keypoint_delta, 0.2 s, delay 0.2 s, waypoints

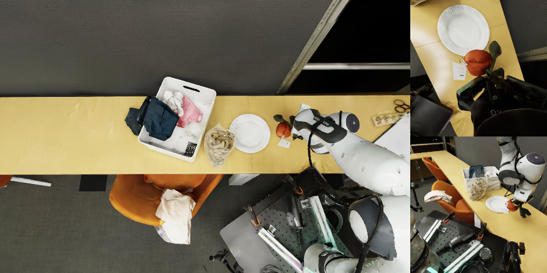R 439 1048 380, -22 93 31, 35 -22 91, 12. Camera 1182, -1 95 30, 100 1 0

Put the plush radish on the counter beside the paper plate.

R532536512515500512505504490
